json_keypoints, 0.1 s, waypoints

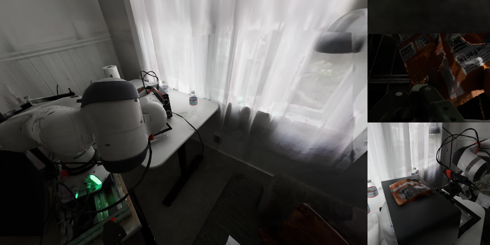R 368 279 123, 12 93 -34, 99 -13 -2, 46. Camera 154 -578 657, 42 66 -62, 81 -58 -7
{"arm": {"points": [353.4, 166.8, 163.2, 334.7, 283.3, 123.4, 400.4, 274.6, 122.4]}}

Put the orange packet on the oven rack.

{"arm": {"points": [356.8, 165.8, 159.5, 339.4, 282.2, 119.2, 404.3, 273.3, 118.7]}}
